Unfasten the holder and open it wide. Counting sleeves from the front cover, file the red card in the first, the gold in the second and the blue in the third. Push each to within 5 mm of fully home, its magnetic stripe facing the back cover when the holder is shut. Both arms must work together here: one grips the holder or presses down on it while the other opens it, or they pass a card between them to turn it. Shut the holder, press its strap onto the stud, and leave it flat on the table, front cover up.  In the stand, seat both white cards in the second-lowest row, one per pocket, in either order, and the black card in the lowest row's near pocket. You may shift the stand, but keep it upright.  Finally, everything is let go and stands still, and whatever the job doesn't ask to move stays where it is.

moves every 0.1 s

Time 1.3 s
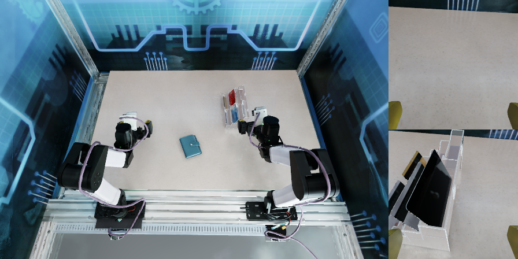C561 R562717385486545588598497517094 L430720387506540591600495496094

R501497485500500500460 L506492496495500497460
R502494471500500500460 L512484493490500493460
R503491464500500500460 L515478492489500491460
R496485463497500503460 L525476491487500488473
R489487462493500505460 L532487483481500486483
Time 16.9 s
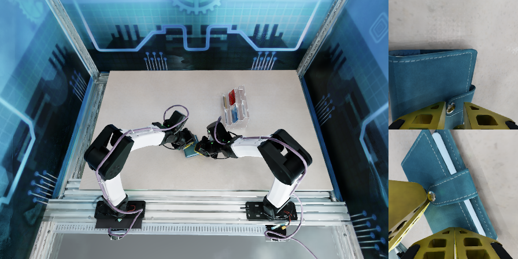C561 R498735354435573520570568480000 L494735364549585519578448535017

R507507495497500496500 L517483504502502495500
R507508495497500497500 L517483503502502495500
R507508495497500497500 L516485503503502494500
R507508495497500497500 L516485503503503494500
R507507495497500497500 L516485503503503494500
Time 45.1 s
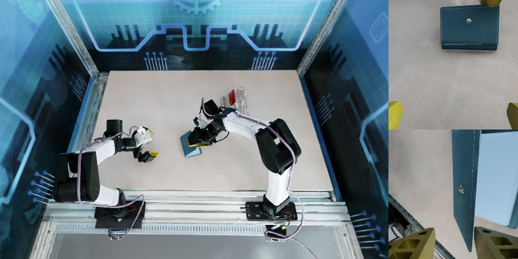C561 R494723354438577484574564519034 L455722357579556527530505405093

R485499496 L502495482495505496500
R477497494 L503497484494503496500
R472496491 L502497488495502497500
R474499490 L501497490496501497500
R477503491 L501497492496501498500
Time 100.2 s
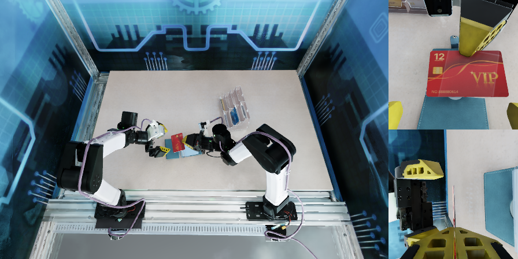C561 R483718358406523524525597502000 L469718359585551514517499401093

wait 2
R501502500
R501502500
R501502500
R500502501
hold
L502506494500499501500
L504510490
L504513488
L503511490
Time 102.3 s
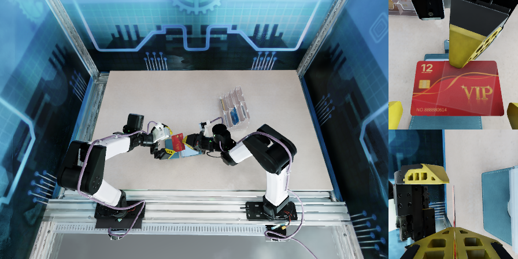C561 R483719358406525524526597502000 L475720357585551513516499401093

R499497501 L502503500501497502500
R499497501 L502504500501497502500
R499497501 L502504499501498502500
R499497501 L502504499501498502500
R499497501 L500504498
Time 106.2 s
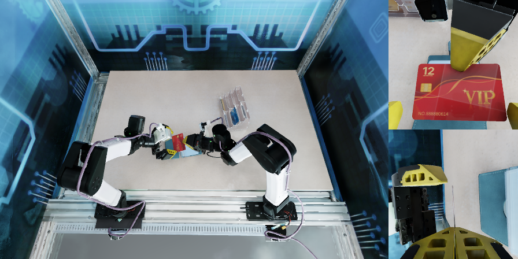C561 R484720358407526525527596501000 L476721358585550518519503402093

R499495499 L504515493496501501500
R498495498 L503514492496501502500
R498494498 L503514492495501502500
R498494498501498502500 L503514492495501502500
R498494498501498502500 L503514492495501502500
R498494498501498502500 L503514492495501502500
R498494498501498502500 L502514492495501502500
R498494498501498502500 L502514492495501502500
R498494498501498502500 L502514492495501502500
R498494498501498502500 L499507492495501501500
R498494498501498502500 L496500492495501501500
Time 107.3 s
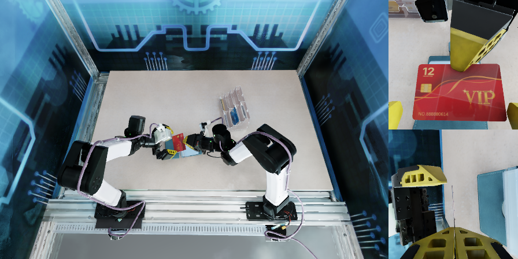C561 R484720358407526525527596501000 L476721358585550518519503402093

R498494498501498502500 L493493493495502501500
R498495498 L490487494495502500500
R499497500 L491490496496502500500
L493494495496502500500
R502506501499501498500 L494498496497501500500
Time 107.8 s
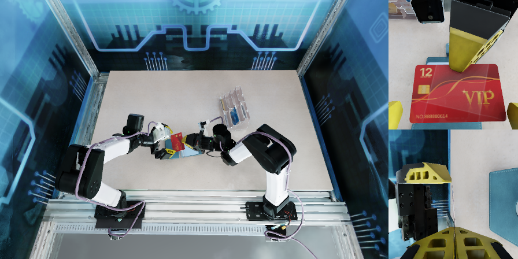C561 R483717357405521523523597504000 L475718357585551516518501402093

R502507502499502497500 L495498497
R502506502499502497500 L495498498
R502506502499502497500 L495498498
R502506502499502497500 L495498499
R502506502499502497500 L495498499
R502506502499501498500 L495498499
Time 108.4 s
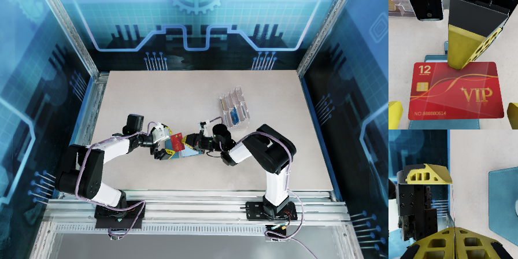C561 R483717357405522523523597504000 L475719356584552515518499402093

R502505501 L497497500
R502505500 L499495501
R504513497497501496500 L502492504502501497500
R505515496496501495500 L503491504502501497500
R505515497496501496500 L503491504502501497500
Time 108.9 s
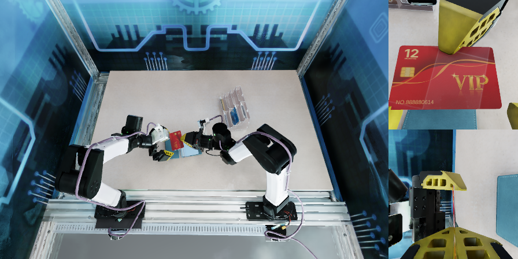C561 R482715359405519524521598506000 L473720355583554514518498402093

R505515497496501496500 L503491504502501497500
R505515496496501496500 L503492503502501497500
R504515495496500496500 L503492503502501497500
R504514495496500496500 L503493503502501497500
R503511496497500497500 L503494503502501498500
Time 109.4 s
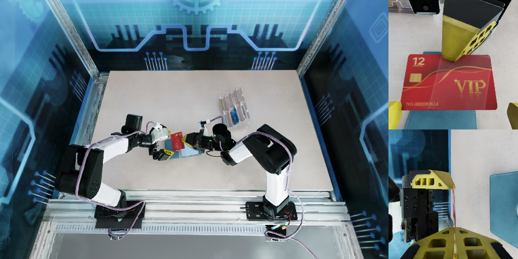C561 R483717358406522525524597503000 L474719356584552513517497401093

R501506497 L501497502
R500502498 L500499502
hold
hold
L502502502
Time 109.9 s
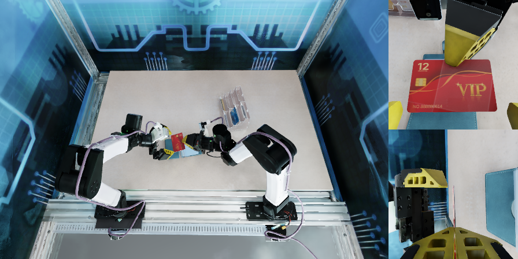C561 R483718358406523525525597503000 L474718356585551513517498401093

L503505503501498501500
L504506502
L504510501498497502500
L505515499497497503500
L504517498496497504500
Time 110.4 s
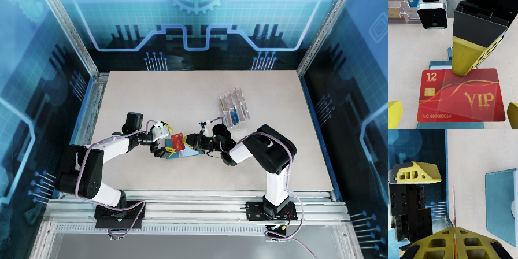C561 R483718358406523525525597503000 L475716358586549516517502402093

L501518497495497504500
L499519495495497504500
L499520494494498504500
L499520494494498504500
L499520493494498504500
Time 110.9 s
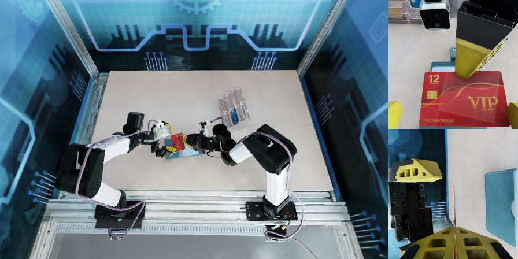C561 R483718358406523525525597503000 L476717359585550517519502402093

L498517493495498503500
L498511495497499502500
R499499501 L498508497498499502500
R499498501 L498507498498500502500
R499498501 L498506498
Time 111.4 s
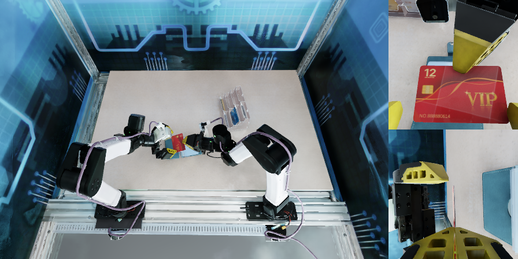C561 R483719357406524524526597503000 L476720358584551517520499402093

R498497501 L498505498
R498496502 L498504498
R498496502 L499503498
R498496502 L499503498
R499495502 L499503498
R499495502 L499503498
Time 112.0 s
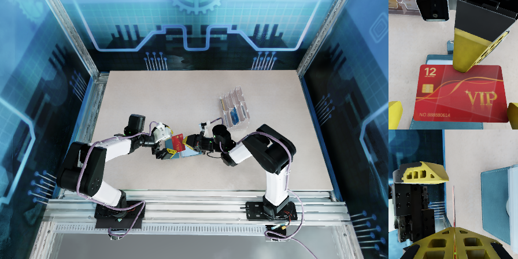C561 R483719357406525524526597502000 L476720358584552516520499402093

R499495502 L499502498
R498495501 L499502499
R498495501
R498495501
R499495501
R499495501 L499498499
R499495502 L498495499
R499495502 L498493498
R499495502 L497489499
R498494502 L497489500
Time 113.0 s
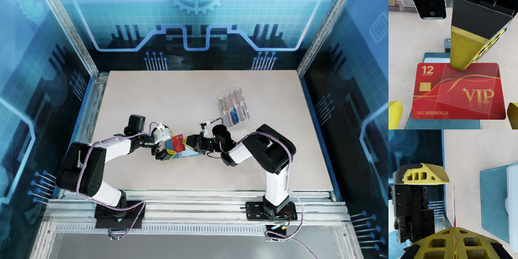C561 R483720357406525524526596502000 L475721357584553515519498402093

R498494502 L498488502
R499495503 L499488504
L501484506504499498500
R503509498498500496500 L503481507505500496500
R503512496497500495500 L504479509506500495500
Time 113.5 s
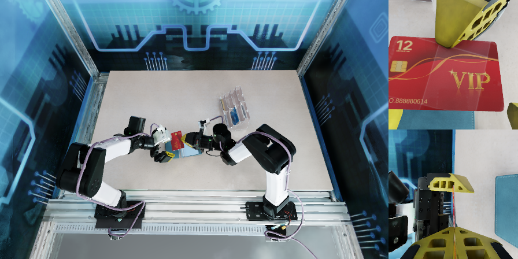C561 R482715358405519525521598506000 L474723355581557513520495402093

R503512496496500495500 L504479509506500495500
R504512497497500496500 L505480508505500495500
R503510497497500496500 L505484507504501495500
R503511497497500496500 L505485507504501495500
R503511497497500496500 L505486507504501496500
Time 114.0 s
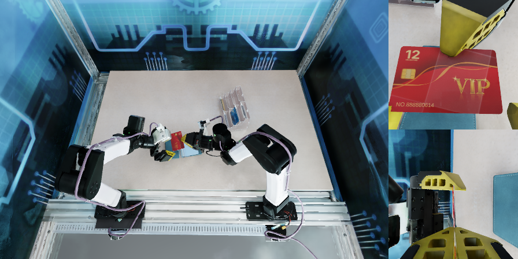C561 R482716358405521524523597504000 L474720356582555515520497402093

R503510498497500497500 L504488505503501496500
R502504499 L501497502
L499505498
L498507498
L498507498
